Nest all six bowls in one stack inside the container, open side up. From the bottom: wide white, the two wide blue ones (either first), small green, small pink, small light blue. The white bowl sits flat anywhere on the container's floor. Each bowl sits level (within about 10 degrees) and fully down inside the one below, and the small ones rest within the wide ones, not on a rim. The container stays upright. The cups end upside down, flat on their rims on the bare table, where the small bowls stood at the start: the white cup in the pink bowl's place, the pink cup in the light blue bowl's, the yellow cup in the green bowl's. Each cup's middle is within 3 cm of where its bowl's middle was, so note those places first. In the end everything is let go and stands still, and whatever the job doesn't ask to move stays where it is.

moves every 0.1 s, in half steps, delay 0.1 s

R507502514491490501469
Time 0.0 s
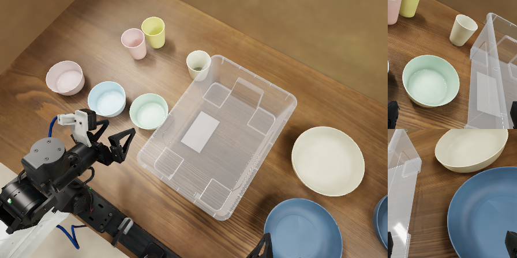C571 R544651232536552578576532443095 L448649301552539576584461462095

R516506530484478501469
R524508549474464501485
R526500558471452496500
R530482567471442486500
R536474573474438477500
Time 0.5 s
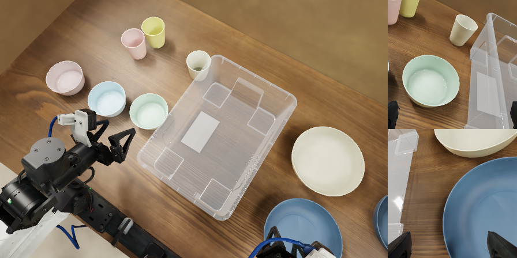C571 R548658239520568571582528450064 L448649301552539576584461462095

R540474575477436467500
R541478576477434463500
R542480578480432458500
R545484576480434453500
R546486573483434448500
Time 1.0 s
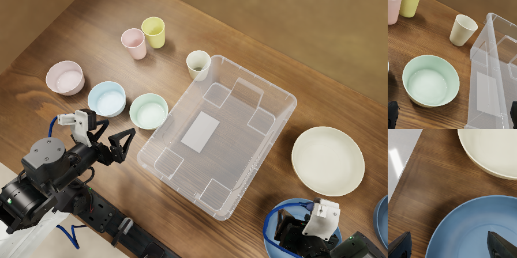C571 R554659251504580560596513477064 L448649301552539576584461462095

R546488573484432445500
R548502576487434446500
R547514582492436447500
R535530575497454461500
R524540566501470473500
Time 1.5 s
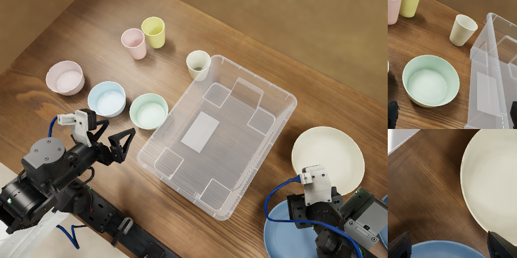C571 R561663265505586551597483520064 L448649301552539576584461462095

R515524546501484484500
R509506528500490490500
R506492520503494493500
R506488520504494492500
R506486520504496495500
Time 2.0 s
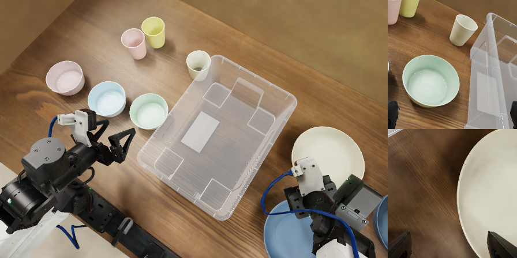C571 R563669270506586550593477528064 L448649301552539576584461462095

R505488521504496495500
R505488518504496495500
R505492511
R505496507
R502498503
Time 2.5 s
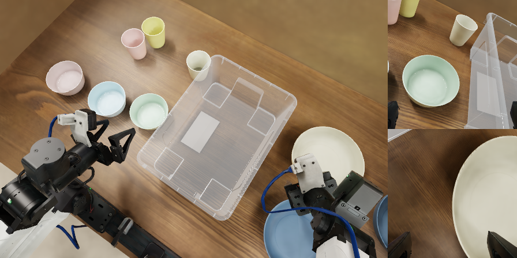C571 R563668272507585552592475530064 L448649301552539576584461462095

hold
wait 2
R504526519
R505554538
R500572539
R499570530496504505500
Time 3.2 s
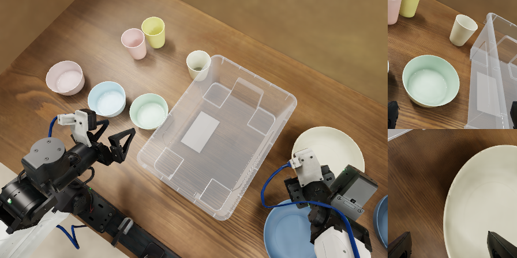C571 R565672277508584554591472531064 L448649301552539576584461462095

R500540514498506504500
R499518503498506504500
R500504500499506503500
hold
hold
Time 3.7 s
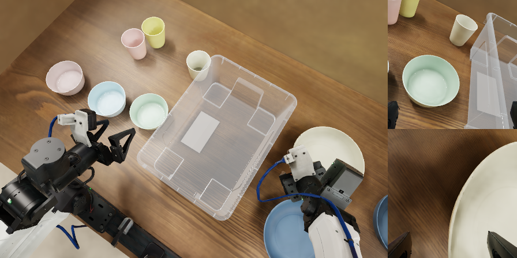C571 R565679280508585553591472531064 L448649301552539576584461462095

hold
R499502498499502503460
R499502498499502503460
R499502498499500503460
R499502498498500501475
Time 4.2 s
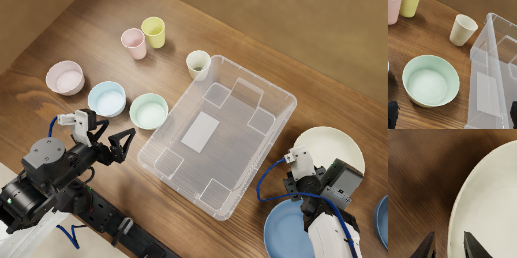C571 R565679280508585553592473530017 L448649301552539576584461462095

R499500498498500501490
hold
hold
hold
R497468495
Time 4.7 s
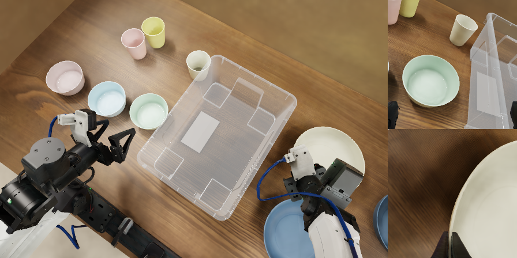C571 R565679280508585552592473530003 L448649301552539576584461462095

R492434491
R478388493
R468350500508500494497
R461316515516500489497
R457306518518500487497
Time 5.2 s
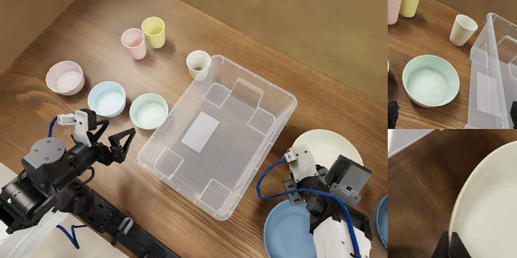C571 R559666276503589546593480532003 L448649301552539576584461462095

R434322521516494491497
R417340524513490494497
R391380536511478495497
R374408546511468495497
R362442554509460496497
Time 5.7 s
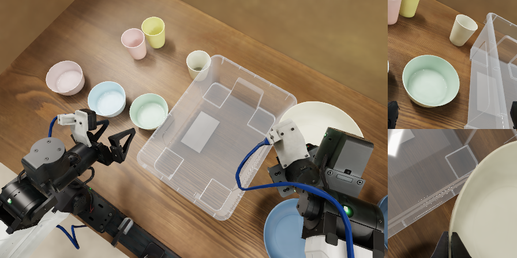C571 R539636282499587550588477542003 L448649301552539576584461462095

R360468558507456495497
R363516556502456496497
R369548550501458497497
R399588536503472498497
R423622519503482498497
